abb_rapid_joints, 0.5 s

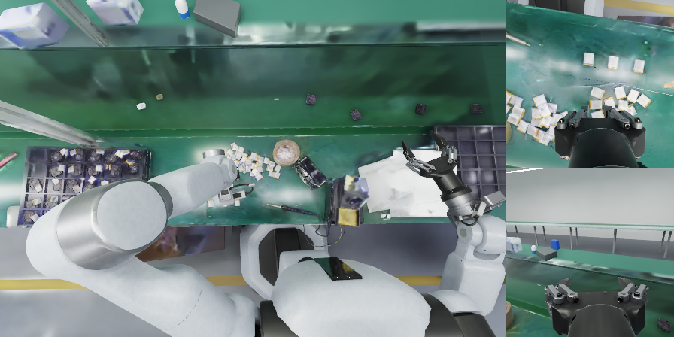R joints -96 62 70 135 40 -36 -28, 420 -318 251, 93 27 -25, 28 -96 0, 90. L joints 111 63 -35 -117 10 -13 17, 342 258 20, 0 0 -100, -14 99 0, 28. Camera 280 170 931, 11 -1 -99, -6 -100 0
T_ROB_R: MoveAbsJ [-96.3,62.1,70.4,135.2,39.7,-35.8,-27.5], vmax, fine, tool0;
T_ROB_R: g_MoveTo 89.8;
T_ROB_L: MoveAbsJ [111.1,63.1,-35.1,-117.1,9.9,-12.5,17.4], vmax, fine, tool0;
T_ROB_L: g_MoveTo 28.1;

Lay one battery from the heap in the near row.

T_ROB_L: MoveAbsJ [113.1,63.1,-35.4,-116.6,10.7,-11.5,17.1], vmax, fine, tool0;
T_ROB_L: g_MoveTo 15.0;
